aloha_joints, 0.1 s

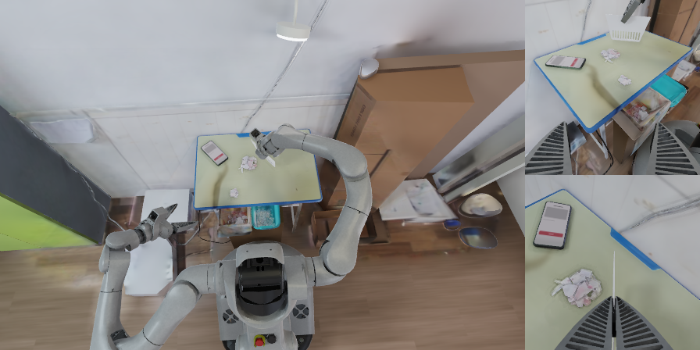R joints 62 -29 -112 -93 127 -50 -35, 638 -28 144, 49 13 -86, 60 -76 23, 1. L joints 116 41 -76 -144 -46 45 -55, 319 324 150, 55 -50 -67, -67 -74 0, 119. Camera -139 -15 1327, 47 -1 -88, -6 -100 -2
[2.030, 0.716, -1.332, -2.506, -0.811, 0.794, -0.965, 0.99, 1.080, -0.511, -1.957, -1.620, 2.209, -0.866, -0.608, 0.01]

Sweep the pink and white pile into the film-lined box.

[2.030, 0.716, -1.332, -2.506, -0.811, 0.794, -0.965, 0.99, 1.052, -0.513, -1.978, -1.625, 2.134, -0.858, -0.586, 0.00]
